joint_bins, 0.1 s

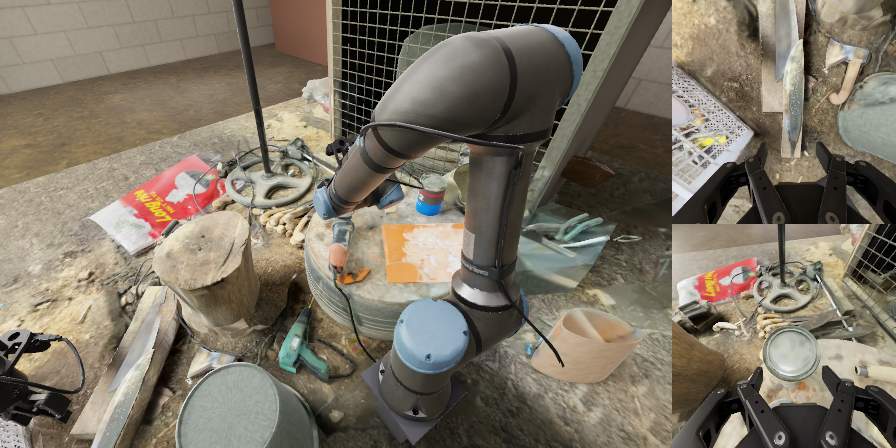R joints -98 -104 -128 -1 94 -4, 563 -528 325, 62 -3 -79, -6 -100 -1, 88. L joints -73 -91 -138 -44 91 51, 375 309 232, -5 -3 -100, -56 -83 5, 74. Camera -135 -40 919, 61 -43 -66, -59 -81 -1

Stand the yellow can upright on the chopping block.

128 124 127 132 128 128 255 128 128 128 128 128 128 216
